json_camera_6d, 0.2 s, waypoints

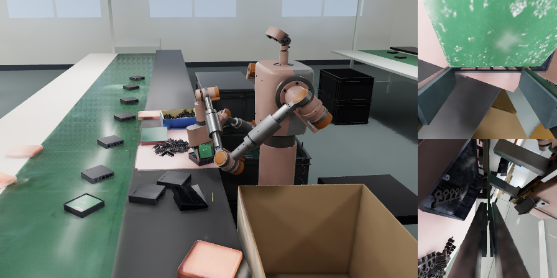R -20 19 1854, -40 54 -74, 22 -72 -65, 2. L -12 77 1764, 11 91 41, 86 -29 42, 68. Camera 729, 0 -94 -34
{"right": {"position": [-0.020, 0.019, 1.854], "rotation": [0.888, 0.428, -0.169, 0.225, -0.723, -0.653], "gripper": 0.002}, "left": {"position": [-0.012, 0.077, 1.764], "rotation": [-0.496, -0.304, 0.813, 0.861, -0.292, 0.416], "gripper": 0.068}}

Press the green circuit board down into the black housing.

{"right": {"position": [-0.018, 0.018, 1.856], "rotation": [0.896, 0.415, -0.161, 0.214, -0.718, -0.662], "gripper": 0.000}, "left": {"position": [-0.012, 0.077, 1.765], "rotation": [-0.486, -0.305, 0.819, 0.866, -0.294, 0.405], "gripper": 0.068}}
